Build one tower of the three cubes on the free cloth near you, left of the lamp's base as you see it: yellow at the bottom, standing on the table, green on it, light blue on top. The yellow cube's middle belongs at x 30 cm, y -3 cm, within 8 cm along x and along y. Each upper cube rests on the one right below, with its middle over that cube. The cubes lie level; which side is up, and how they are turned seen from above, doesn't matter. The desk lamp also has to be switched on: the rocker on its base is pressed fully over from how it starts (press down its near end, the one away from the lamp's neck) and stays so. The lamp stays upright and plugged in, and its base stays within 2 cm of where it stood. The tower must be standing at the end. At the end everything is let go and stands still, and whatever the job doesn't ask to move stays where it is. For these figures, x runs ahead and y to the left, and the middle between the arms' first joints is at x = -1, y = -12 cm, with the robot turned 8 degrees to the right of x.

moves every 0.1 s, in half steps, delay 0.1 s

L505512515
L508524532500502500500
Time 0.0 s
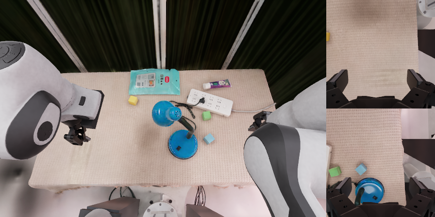C566 R559636278500600499489499401085e545551161 L435634295501600502489502401085e422550176

L516542554500504500500
L521558571498506502500
L525564574494508501500
L526568580492510501493
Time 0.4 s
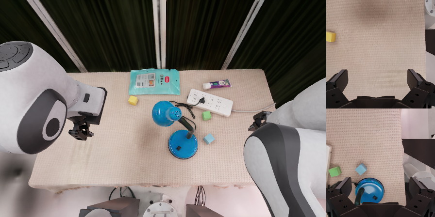C566 R559636278500600499489499401085e545551161 L436638301501600504488504401085e423548181

L527568586494510501493
L526566588494510501493
L526568590494512501494
L526568590494512501494
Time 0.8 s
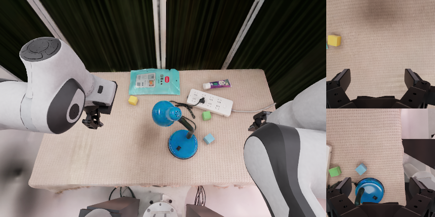C566 R559636278500600499489499401085e545551161 L439646311501600503486503401078e424544197

L526566588496514501494
L526568588496514501493
L526570588496514501494
L525570586496514501494
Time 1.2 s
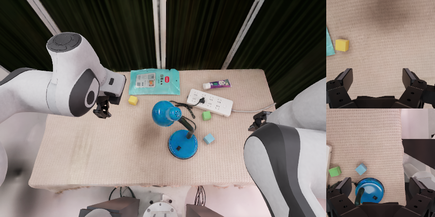C566 R559636278500600499489499401085e545551161 L443655322501600502481502402069e426542213

L522572588496514501494
L522574588498514502494
L521574585498512502495
L521578583498512502500
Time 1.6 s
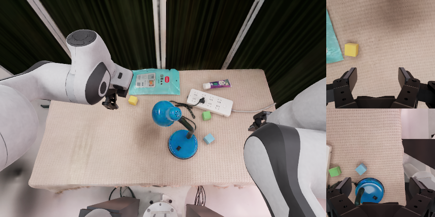C566 R559636278500600499489499401085e545551161 L446663333501600501477501403060e428544229

L521580581498514502500
L520580579498514502500
L517580572497512504500
L515574564499512504500
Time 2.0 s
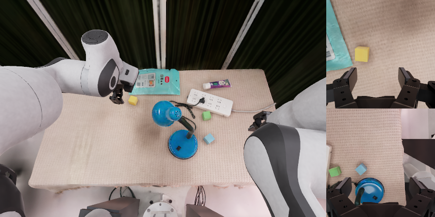C566 R559636278500600499489499401085e545551161 L449673343501600500474501404060e430549242

L512566555499510504500
L508556544500510502500
L505548538500510502500
L503534529502508502500
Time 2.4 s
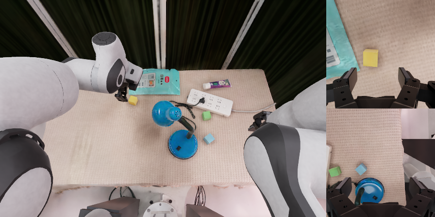C566 R559636278500600499489499401085e545551161 L451681349501600500472500404060e432553252

L502530523502508502500
L501528518502508502500
L501530516499508504500
L501532514499508504500
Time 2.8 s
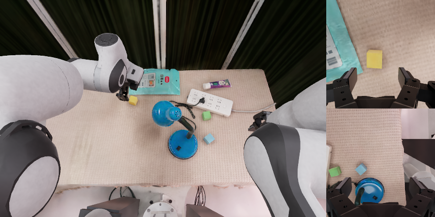C566 R559636278500600499489499401085e545551161 L451684351501600500471500404060e432555255

L501534516500508502500
L501534516502508502500
L501530514502508502500
L500524512502506502500
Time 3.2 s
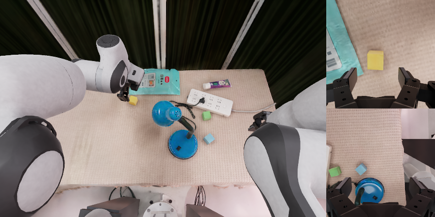C566 R559636278500600499489499401085e545551161 L451687352501600500470500405060e433557257

L500518510500506502500
L500514510500506502500
L500512510500506502500
L498514510500506502500
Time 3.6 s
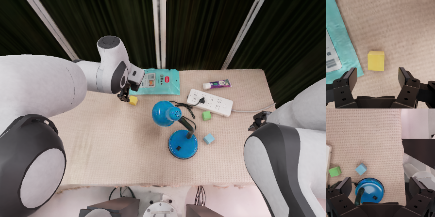C566 R559636278500600499489499401085e545551161 L451688352501600500470500405060e433557258

L499514508500506502500
L499512506
L499506504
hold
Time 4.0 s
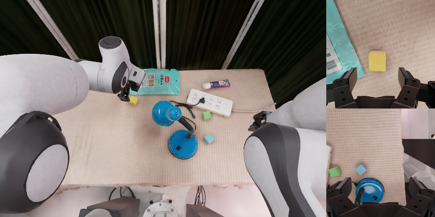C566 R559636278500600499489499401085e545551161 L451689353500600499467499405060e433558259

hold
L498496500
L498496500
L498496498
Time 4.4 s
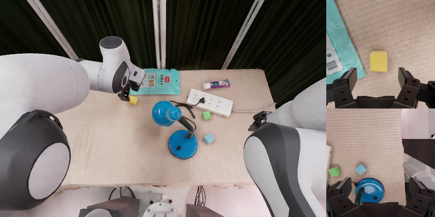C566 R559636278500600499489499401085e545551161 L451690354500600500467500406060e433559260

L498496498
L498498498
L498498498
L498498498
L499498496
L501498496
L501512496
L501528496
L501546496
L500564498
L500570498
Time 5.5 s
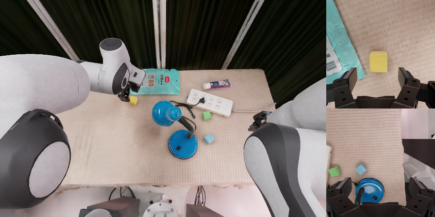C566 R559636278500600499489499401085e545551161 L451692353500600500467500406060e433559260

L500568500
L500556502
L499544504
L499532506
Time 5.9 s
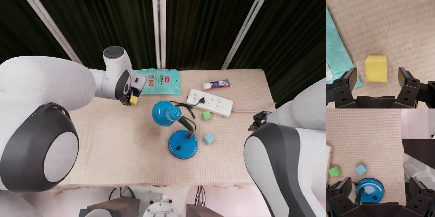C566 R559636278500600499489499401085e545551161 L451700353501600500467500406060e433563264

L499524506
L499520508
L499518508
L499518508
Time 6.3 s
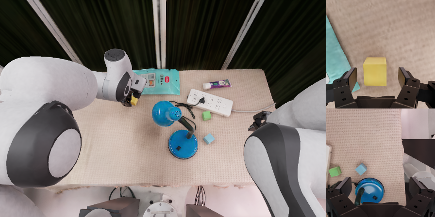C566 R559636278500600499489499401085e545551161 L451702352501600500467500406060e434564266

L499518508
L499516508
L499516508
L499514508
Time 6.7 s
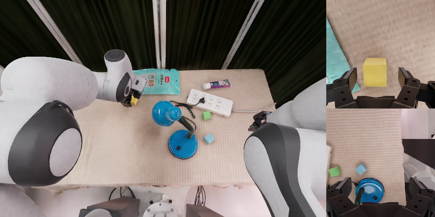C566 R559636278500600499489499401085e545551161 L451703352501600500467500406060e434564266

L499514508
L499512508500498502460
L499510508500498502460
L499506506500498502460
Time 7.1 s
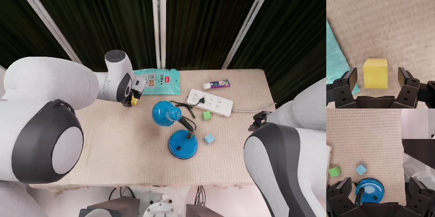C566 R559636278500600499489499401085e545551161 L451704353501600500466500406052e434565267

L500502502500498502460
L500498500500498500471
L500498498500498500475
L501498496500498500475
